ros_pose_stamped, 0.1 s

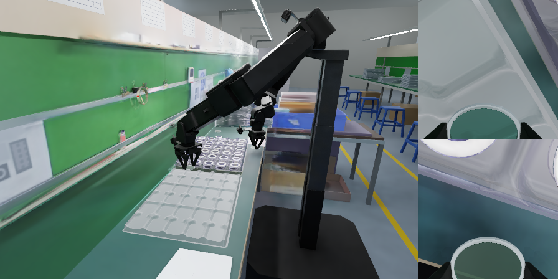R 196 -5 39, 0 1 -100, 38 -93 -1, 45. L 443 352 52, -2 1 -100, -50 -87 0, 45. Camera 113 1248 472, 25 -92 -31, -97 -26 0
right_pose: {position: {x: 0.1964, y: -0.0047, z: 0.0394}, orientation: {x: -0.981, y: -0.192, z: -0.003, w: 0.005}}
right_gripper: {position: 0.0452}
left_pose: {position: {x: 0.4426, y: 0.3516, z: 0.0523}, orientation: {x: -0.966, y: 0.258, z: 0.009, w: 0.002}}
left_gripper: {position: 0.0449}

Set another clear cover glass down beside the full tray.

right_pose: {position: {x: 0.1974, y: -0.0032, z: 0.0328}, orientation: {x: -0.982, y: -0.190, z: -0.002, w: 0.006}}
right_gripper: {position: 0.0414}
left_pose: {position: {x: 0.4534, y: 0.3505, z: 0.0549}, orientation: {x: -0.965, y: 0.261, z: 0.001, w: 0.007}}
left_gripper: {position: 0.0419}
